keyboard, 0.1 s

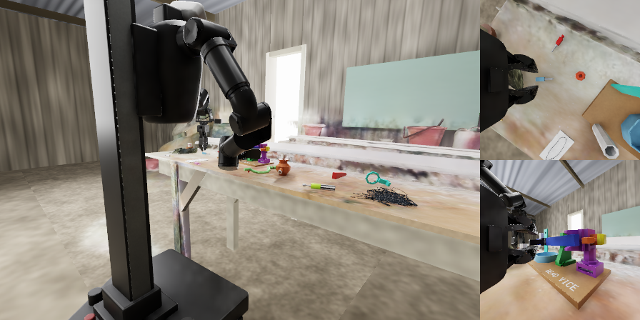R -13 172 1308, 9 0 100, 0 100 0, 30. L -243 222 1609, -1 100 0, -25 0 -97, 35. Camera 258, 0 18 98, 100 0 0

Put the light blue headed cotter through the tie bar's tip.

R> x1 L> a1 f4 x1
